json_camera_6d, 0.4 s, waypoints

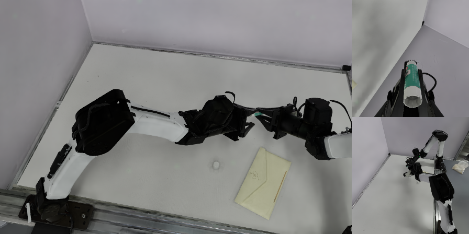R 268 -13 925, -67 -32 67, 7 -92 -38, 18. L 235 0 894, 83 -15 53, 7 -92 -38, 43. Camera 863, 0 -59 -80
{"right": {"position": [0.268, -0.013, 0.925], "rotation": [-0.740, 0.208, -0.640, 0.066, -0.924, -0.378], "gripper": 0.018}, "left": {"position": [0.235, 0.000, 0.894], "rotation": [-0.547, -0.357, 0.757, 0.073, -0.921, -0.382], "gripper": 0.043}}

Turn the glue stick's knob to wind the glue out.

{"right": {"position": [0.268, -0.013, 0.925], "rotation": [-0.739, 0.209, -0.641, 0.066, -0.924, -0.377], "gripper": 0.000}, "left": {"position": [0.232, -0.003, 0.900], "rotation": [-0.546, -0.374, 0.750, 0.088, -0.916, -0.392], "gripper": 0.039}}
